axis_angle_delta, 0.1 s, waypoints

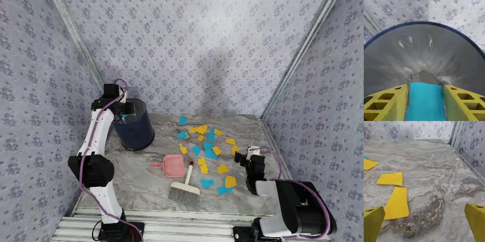R 375 -345 76, 90 -22 -38, -20 -98 7, 93. L 525 354 284, 70 6 -71, 9 -100 1, 40. Camera -65 9 831, 68 4 -73, 4 -100 -2

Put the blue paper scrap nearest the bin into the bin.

right position: 0.0 0.0 0.0
left position: 1.6 0.8 1.1; rotation: 0.22 -0.95 0.24 5.8; gripper: 3.6
